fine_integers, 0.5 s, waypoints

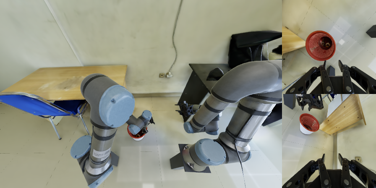R 378 -309 -138, 54 54 -65, 71 11 69, 53. L 226 32 -321, 1 17 -99, -75 -65 -12, 48. Camera -111 -2 548, 70 5 -72, 4 -100 -3
37751,-30877,-13792,15650,22296,12439,5279,22621,3239,-32059,-27151,12338,948,4843

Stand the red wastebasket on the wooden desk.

37714,-31100,-13620,15692,22243,12431,5280,23264,-890,-43515,-27591,11249,1221,4783
